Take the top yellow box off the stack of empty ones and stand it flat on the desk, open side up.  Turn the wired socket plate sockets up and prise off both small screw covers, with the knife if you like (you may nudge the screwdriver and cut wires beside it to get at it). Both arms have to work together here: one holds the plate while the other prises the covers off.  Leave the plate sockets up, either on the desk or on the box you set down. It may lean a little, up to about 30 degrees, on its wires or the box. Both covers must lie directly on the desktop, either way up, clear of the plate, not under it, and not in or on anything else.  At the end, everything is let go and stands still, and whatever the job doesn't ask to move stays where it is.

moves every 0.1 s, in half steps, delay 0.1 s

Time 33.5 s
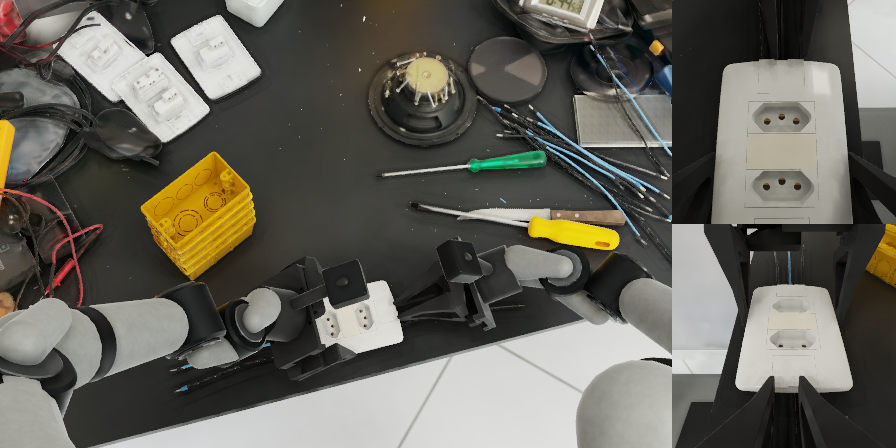C566 R517776346409535476475501597015e594701300 L502779343562577516525500403079e441671294

R490494497
R496498499
R496498499
R496498499
R496498499
R496498499
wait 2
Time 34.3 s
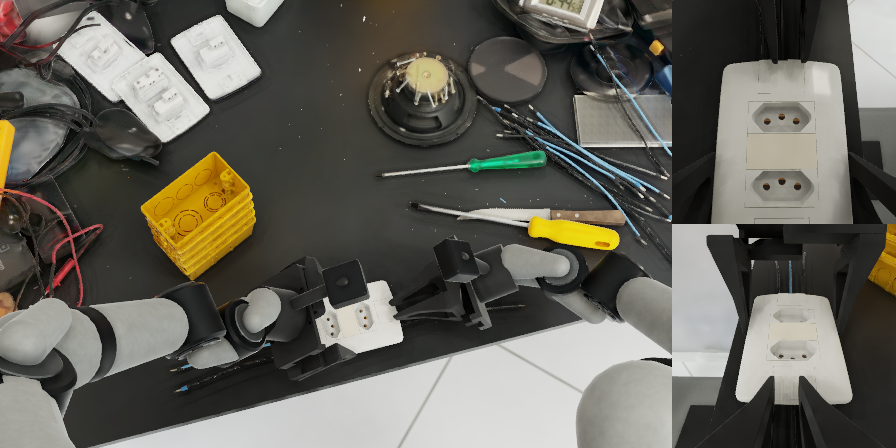C566 R516775345409534476474500597015e594701300 L502779343562577516525500403079e441671294

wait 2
R511500507
R522500512498500499500
R529502516
R533502517
R520514509
R510522503
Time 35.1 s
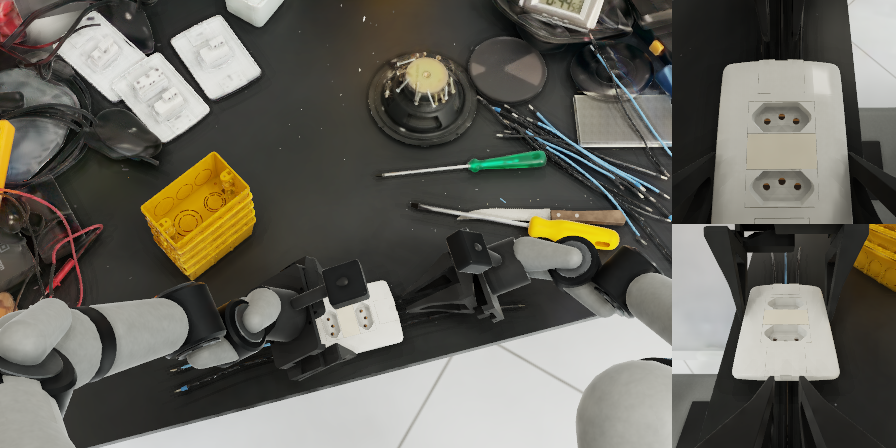C566 R520775348409534476475501597015e593702300 L502779343562577516525500403079e441671294

R503518495
R499520487
R499520489
R496516491
R494510490
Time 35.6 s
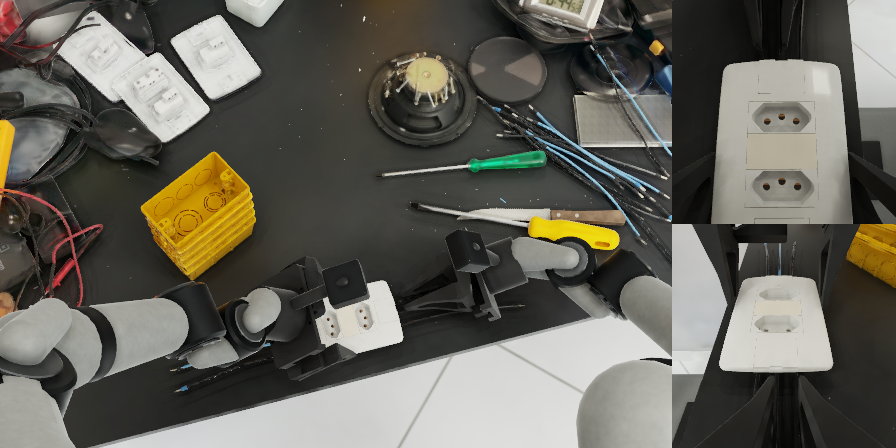C566 R519778349409534477476501597015e591704300 L502779343562577516525500403079e441671294

R496508491
R494508490
R492506490
R492506490
R500506494
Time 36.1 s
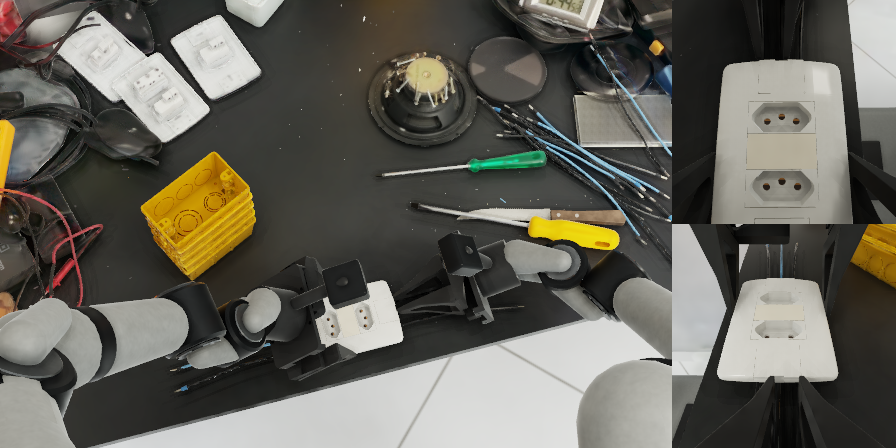C566 R517778349409534476475500597015e590705300 L502779343562577516525500403079e441671294

R502504494
R500504494
R500504494
R500506494
R500504494
R502504494
R502504494
R502504494
R499504496
R499504496
R501502496
R499502496
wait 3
R506502500
R515502500
R513502499
R511504499
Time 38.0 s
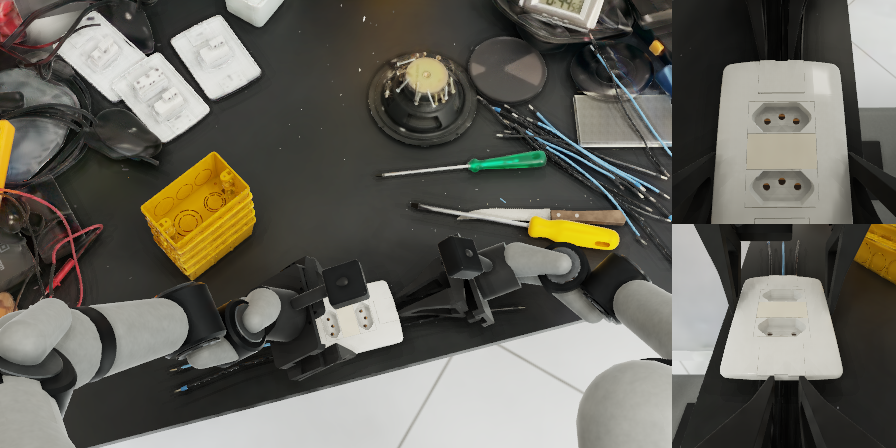C566 R518779347409534476475501597015e590705300 L502779343562577516525500403079e441671294

R509502504
R505502503
R498496506
R494494509
R493492511
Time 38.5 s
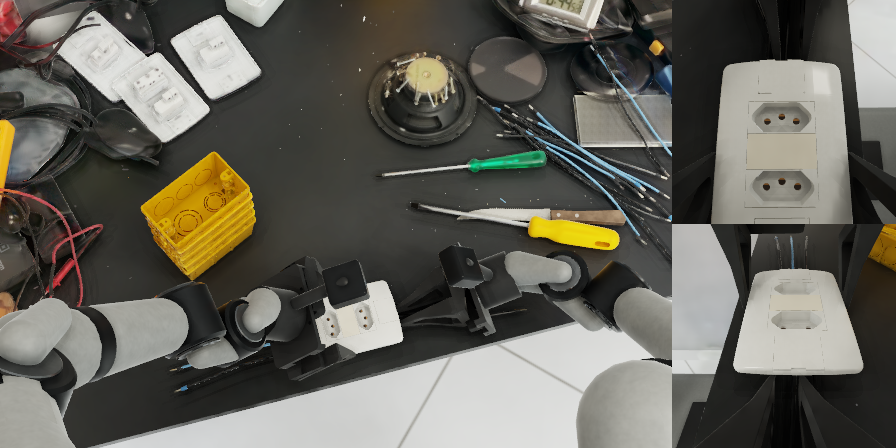C566 R518781345409534475474502597015e590706299 L502779343562577516525500403079e441671294

R494490515
R496488515
R496488515
R496488515
R496488515
R496488515
R497490512
R497490512
R497492510
R499492510
R498494508
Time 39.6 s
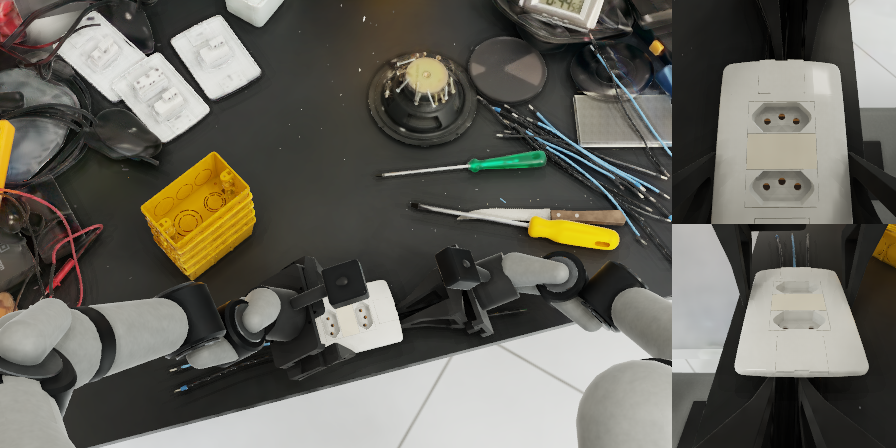C566 R518781345410535475474502597015e590706300 L502779343562577517525501403079e441671294

R498496506
R499496504
R499496504
R499496502
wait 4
R505498503
R511498505
R513498507
R516498510
R513500505
R513506499
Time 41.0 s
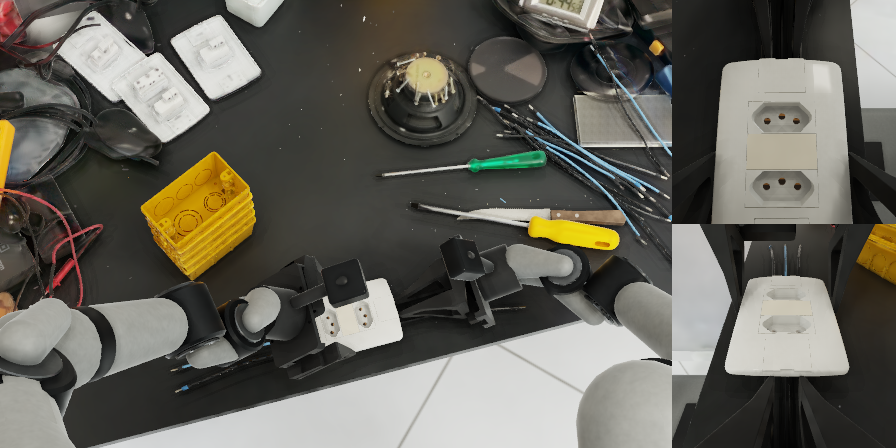C566 R518778348409533477475499597015e590705300 L502779343562577517525501403079e441671294

R515516491495500495500
R513516491495500495500
R513514491495500495500
R513514491495498495500
R513518491495500495500
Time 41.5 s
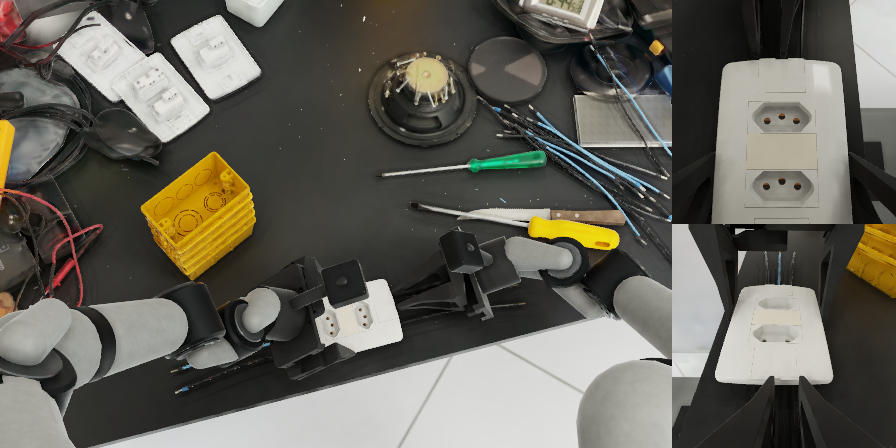C566 R517777350408532477475498597015e590705300 L502779343562577517525501403079e441671294

R513520489493500494500
R516522488493500494500
R516522488495500495500
R512518487
R509512490
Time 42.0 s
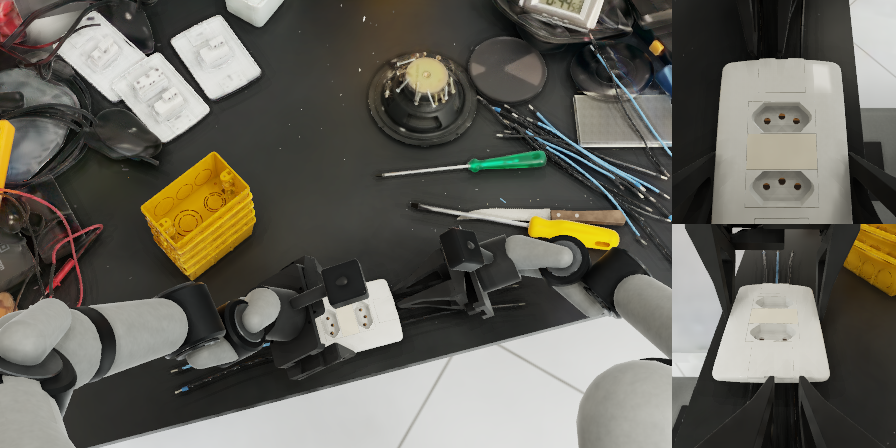C566 R518777350408533477476499597015e590705301 L502779343562577517525501403079e441671294

R506510491
R505508495
R503504497
hold
hold
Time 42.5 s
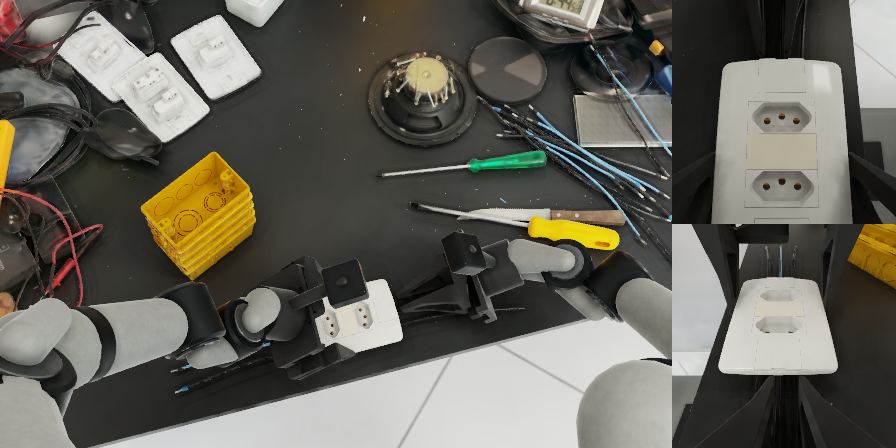C566 R519778349409533477476500597015e590705300 L502779343562577517525501403079e441671294

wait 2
R499502498
R497504495
R498504493
R497504495
R497502497
hold
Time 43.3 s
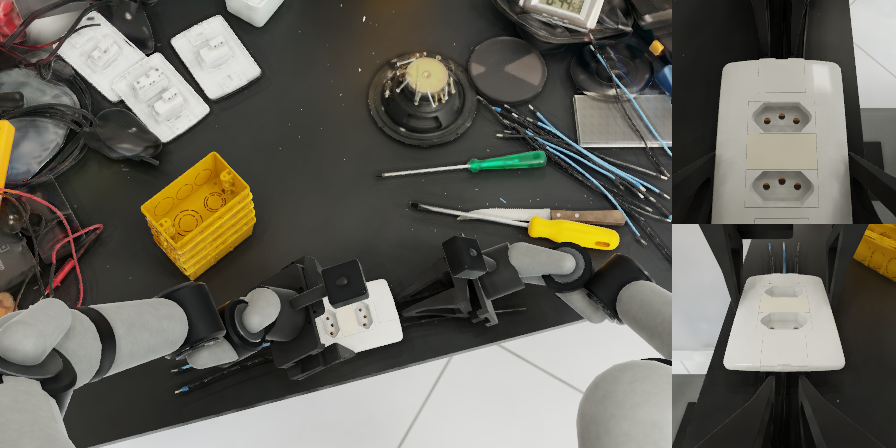C566 R519779348409534476475501597015e590705300 L502779343562577517525501403079e441671294

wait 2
R494498498
R490498497
R490498497
R492498500
R492498500
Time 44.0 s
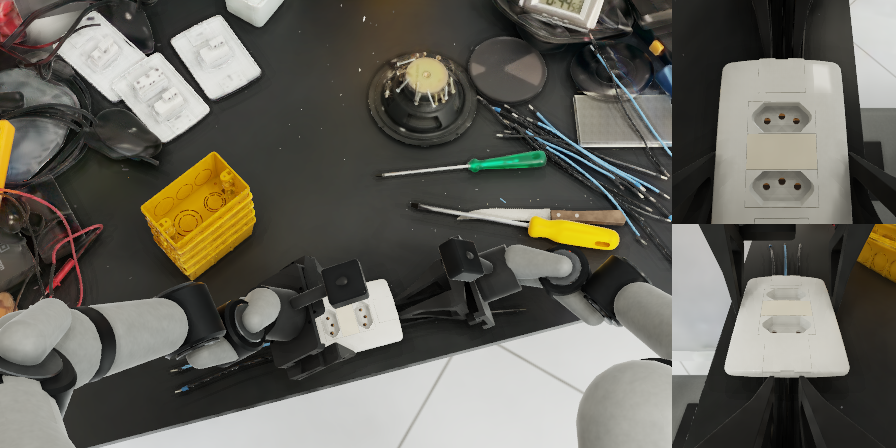C566 R518779347409534477475501597015e590705300 L502779343562577517525501403079e441671294

R492498500
R494498500
R494500500
R496500499
R494498498
R494498500
R496498501
R496500499
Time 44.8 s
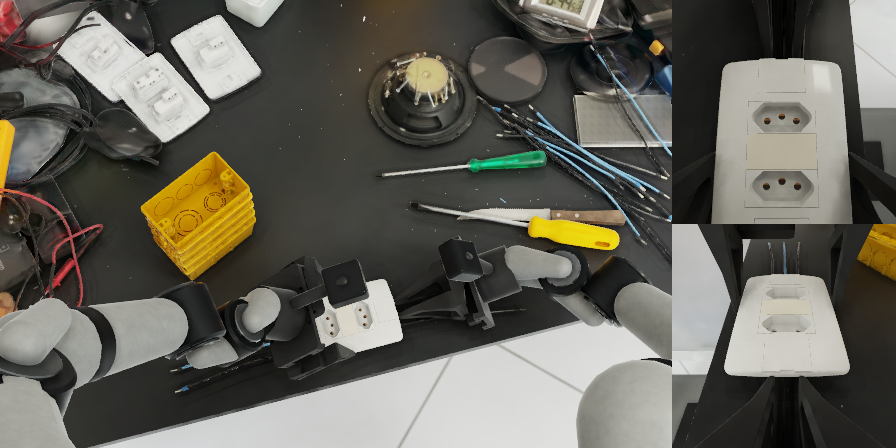C566 R518779347409534477476501597015e591705300 L502779343562577517525501403079e441671294

R495500497
R496500499
R496500499
R496498499
R496498499
hold
R496498499
R496496499
R496494501
R496492501
R496492499
R496490499
R496490501
R494488500
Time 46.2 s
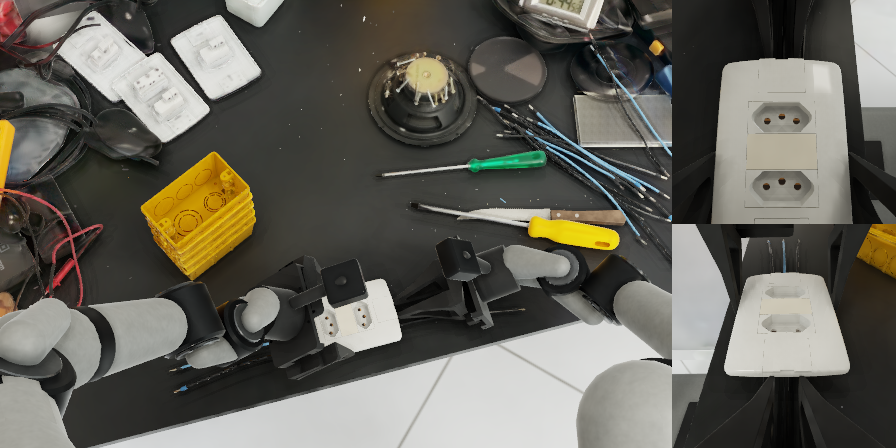C566 R518779347409535477476502597015e591704300 L501779343562577517525501403079e441671294

R494486500
R492486500
R491484502
R491482502
R489480501
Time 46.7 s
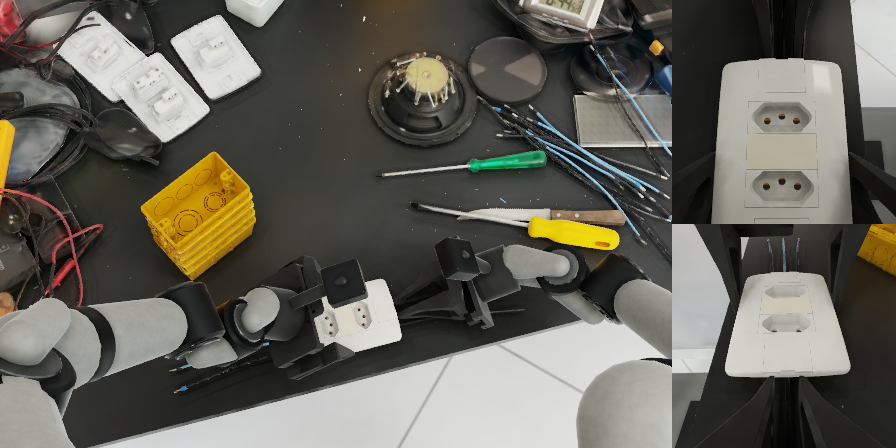C566 R518779347410536477476502597015e592703300 L501779343562577517525501403079e441671294

R489480503
R489478503
R489478503
R489474503
R489474501
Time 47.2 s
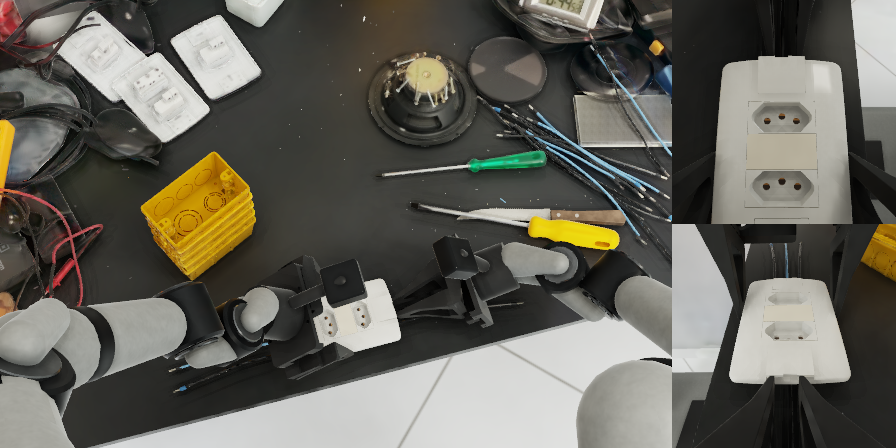C566 R517777347410536476475502597015e593702300 L501779343562577517525501403080e441671294

R493480502 L504500499
R497486505 L504500499
R511496513
R513496514
R510496511
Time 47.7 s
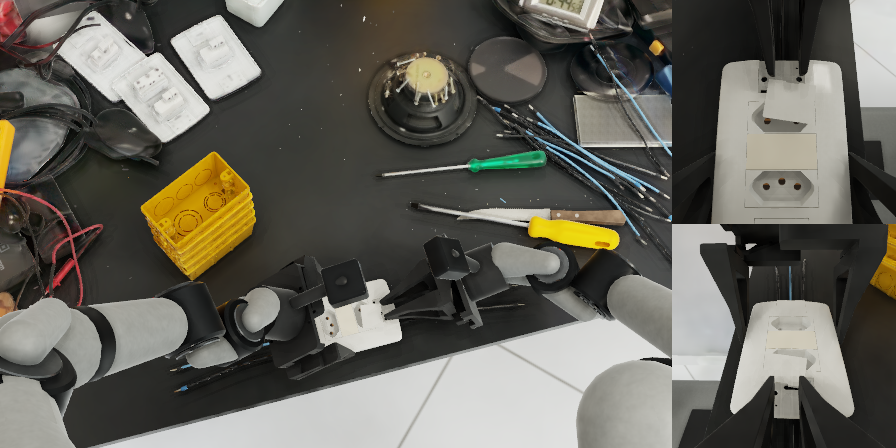C566 R514774346409533475474502597015e593702300 L501779343562577517525501403080e441671294

R508498508
R505500505
R505500505
R503500503
hold
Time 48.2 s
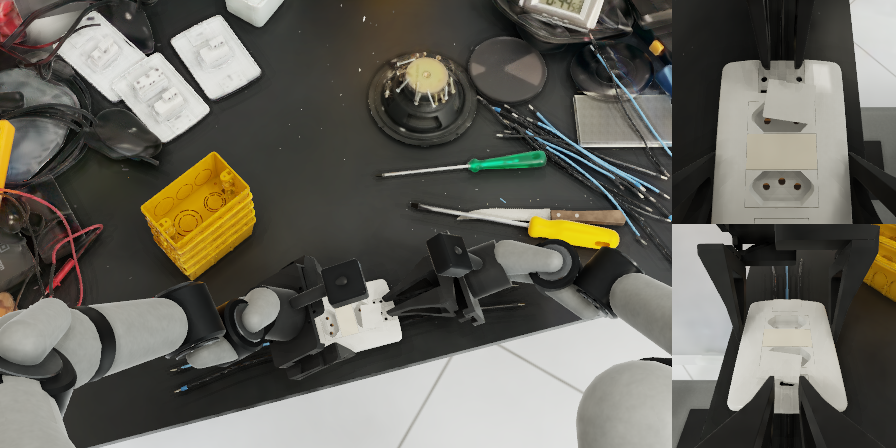C566 R514774347409534476475501597015e593701300 L501779343562577517525501403080e441671294

hold
hold
hold
R491496496501504498532
R484492492502508494532
R476496481501508490519
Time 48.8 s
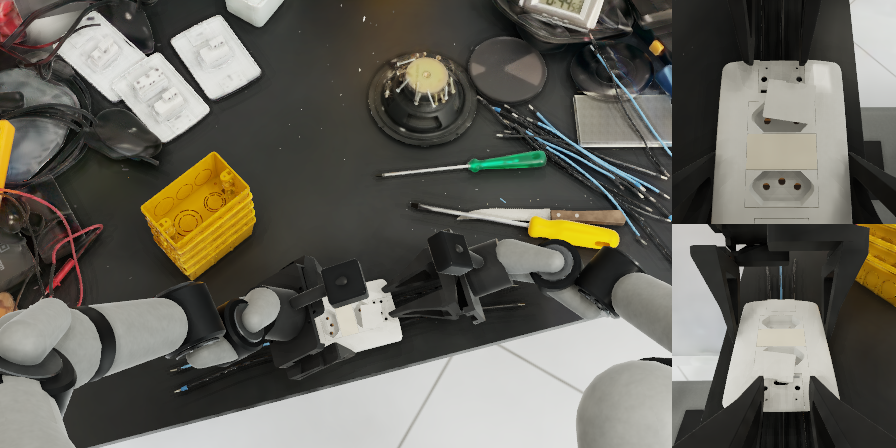C566 R514773347409534479478501598036e594700300 L501779343562577517525501403080e441671294

R480500482503508490500
R486504484503504490500
R489508485500504492500
R489508487502504494500
R489508487502502494500
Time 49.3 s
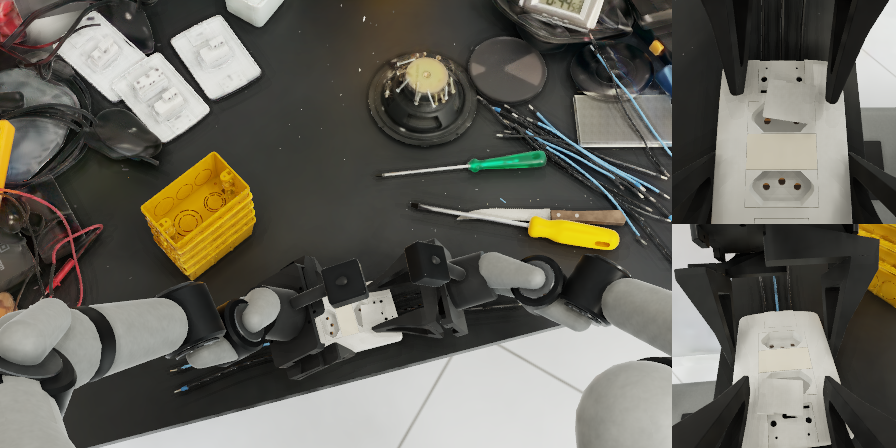C566 R509773345409540487486500599047e597696300 L502779343562577517525501403080e441671294

R493514488
R498516491
R500516494
R500514494499500498471
R498508493500498500471
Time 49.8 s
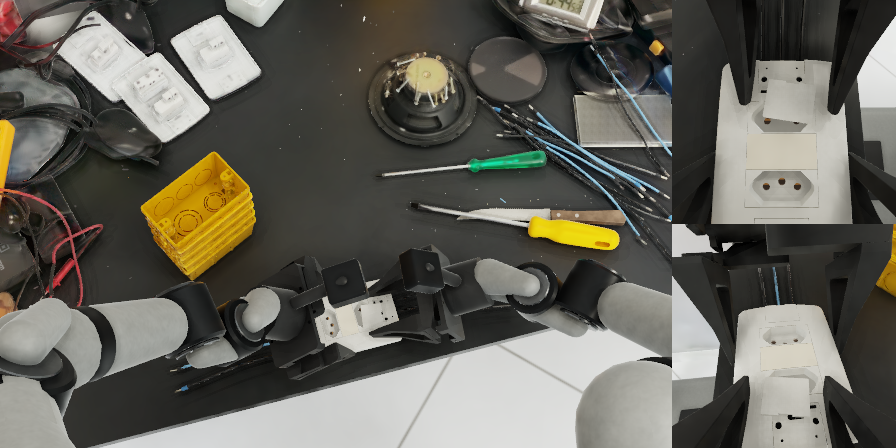C566 R509775344410543488486500599040e597696300 L502779343562577517525501403080e441671294

R498508493500498500484
R500508492499498498490
R501508490499498498490
R499506489498498499491
R500506492
R500506492
R500506494
R499504496
R499504496
R501504496
R501504496
R501504496
R501504496
R501502498
R501502496
R501502496
R501502498
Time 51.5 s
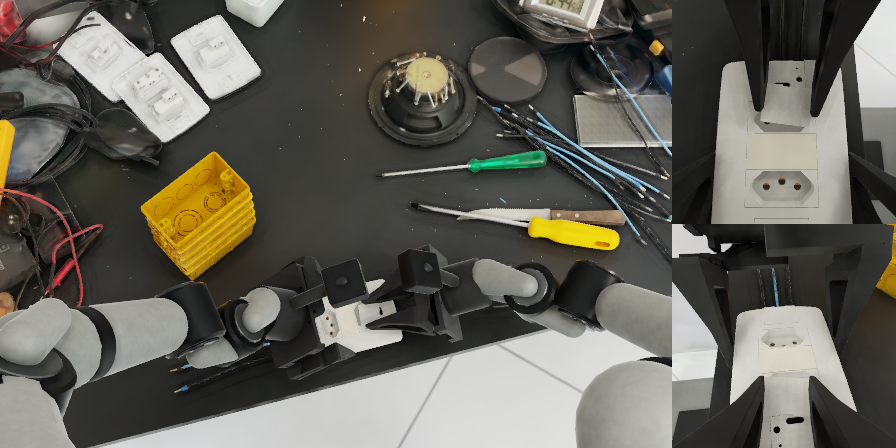C566 R508775344410542488486500599028e597696300 L502779343562577517525501403080e441671294

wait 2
R501484502501500498490
R503466505
R504464532505498489490
R504466565509496482490
R499468591513494474490
R496474594513492472490
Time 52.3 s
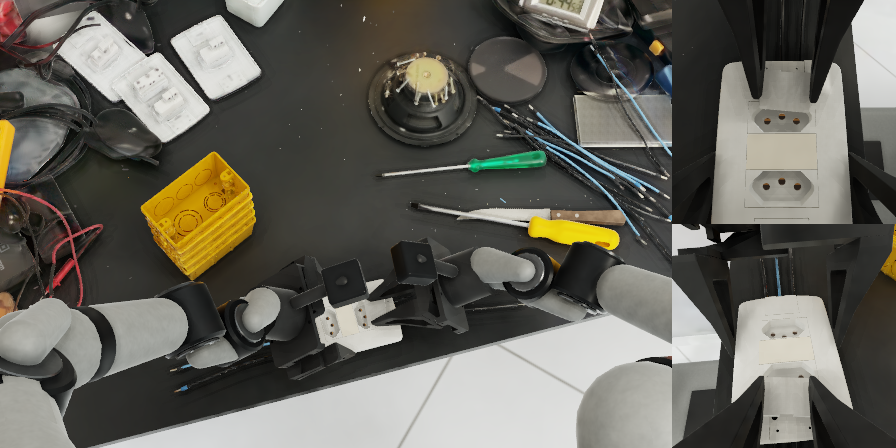C566 R511774348419556484482503598028e596692303 L502779343562577517525501403080e441671294

R492474572512494485490
R491474568512494487490
R494482571509492480490
R492488570509494482490
R486490562511496490490
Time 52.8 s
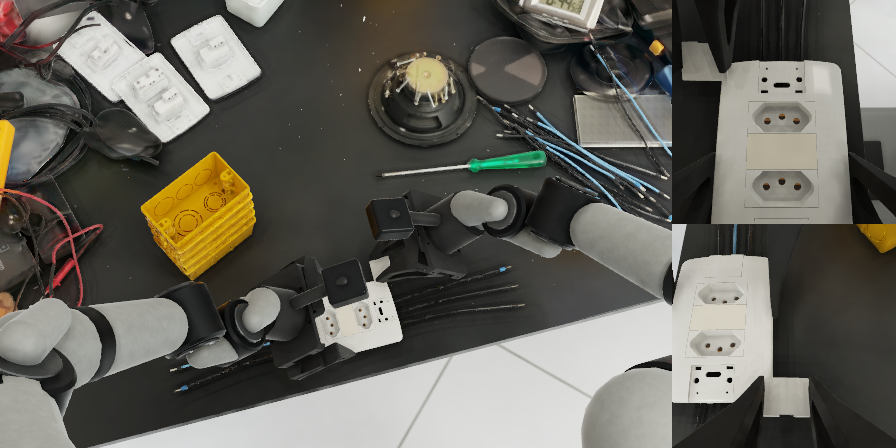C566 R511775362433572482476502597028e590691309 L502779343562577517525501403080e441671294

R489508534507498498490 L500500500500500500514
R491520518 L500500500500500500511
R490522514 L500498500500500500509
R489520510
R487502509 L486482498
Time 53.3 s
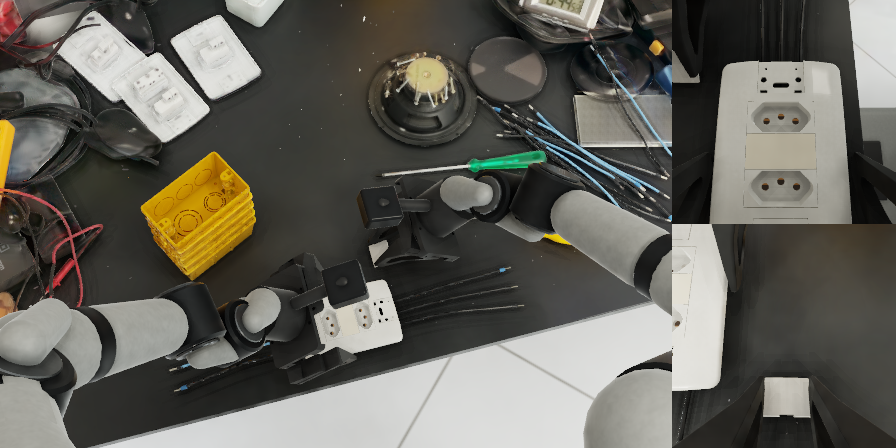C566 R512782366436575483476501597028e585694312 L502780343562577516525500403089e440671293

R489488512 L475466493
R491488510501498502517 L453466492503500488460
R493488511501500502517 L442472493506498477460
R493486513503500503512 L438496490508498471460
R492482514 L447510488509498467462
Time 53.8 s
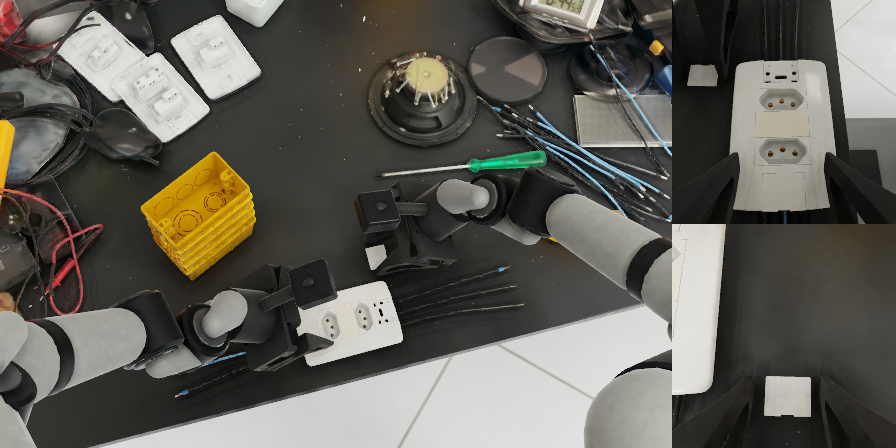C566 R511783366436575483475501597043e584694312 L493773341573566519524501403038e434671288

R493462513 L454514486507498465478
R494444509 L458516481507500465493
R498424499502500501540 L461516484505500472500
R509424490502502499540 L469514484504500478500
R511440490502502499532 L480506491503498482500
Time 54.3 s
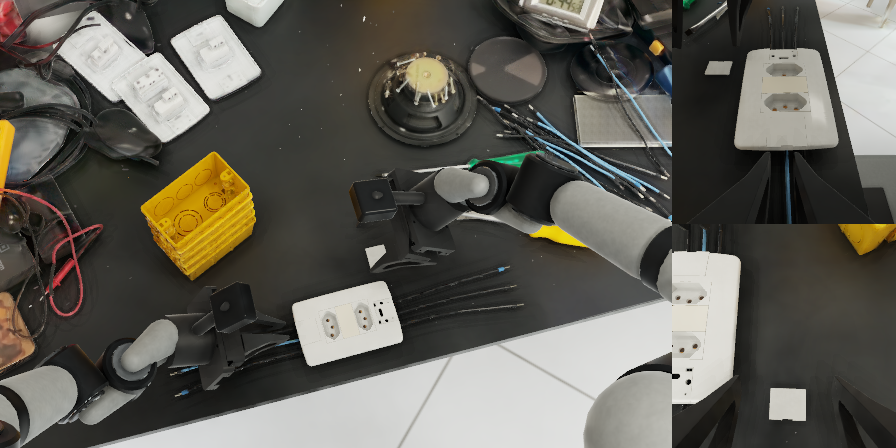C566 R509773364435574482474501597067e587689312 L484775338587544522524500403014e430683282

R515466473502502499512 L486508496501498488500
R518486447 L492510498503498490500
R517494434501500498500 L496508501502498492500
R514498462 L502506501
R508500471 L509504504
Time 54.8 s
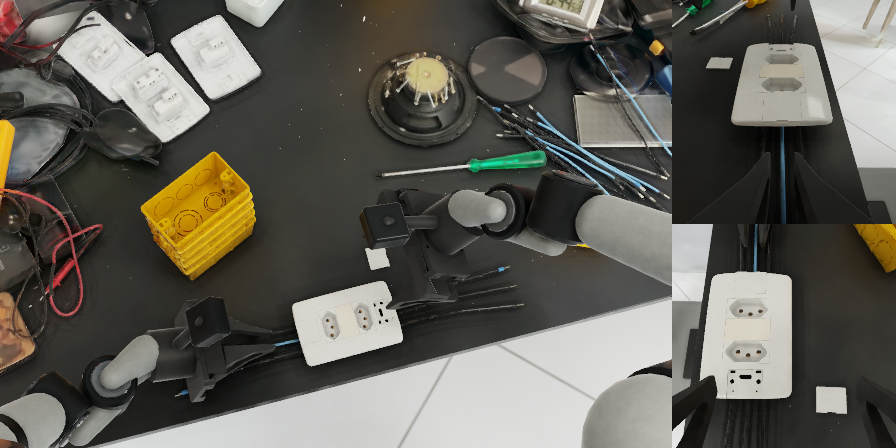C566 R513767353437576482473500596088e596680308 L481778337590536523525499403014e431691280

R502504468502502499500 L510504509
R500508461 L511506505
R501506471 L510506503503502497500
R503504482 L507504504
R498508491 L503502503
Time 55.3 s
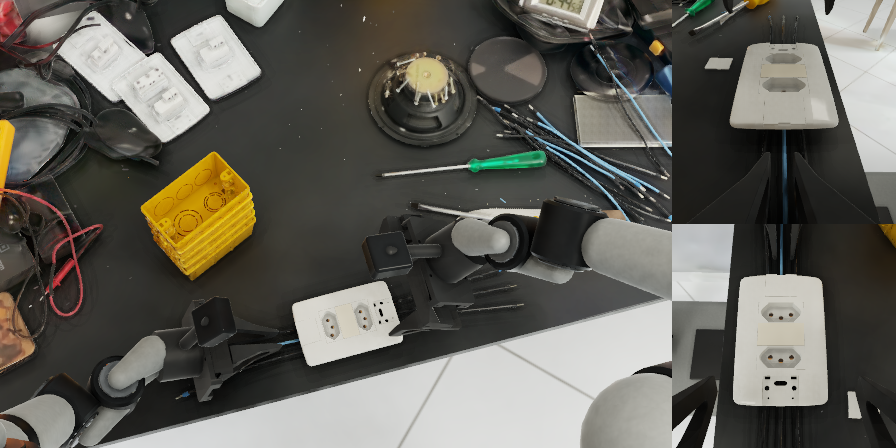C566 R513768346437576483474500597088e598679306 L483779338591535524526499403014e432693280

R493512496 L504498501
R491514496 L501496502
R488514497
R492514498
R494514498
